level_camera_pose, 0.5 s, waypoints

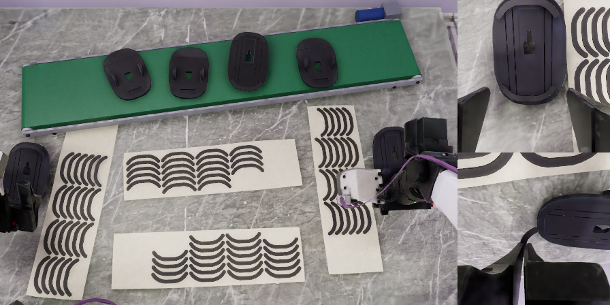R 359 826 267, 4 98 18, -4 -17 98, 4. L -381 818 260, 9 57 82, 99 3 -14, 85. Camera 863, 2 92 39, 100 -2 0
R590706317504598518496483598004 L405705315509557582599503486085

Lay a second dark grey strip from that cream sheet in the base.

R588707322498596529491471595000 L405705315509557582599503486086
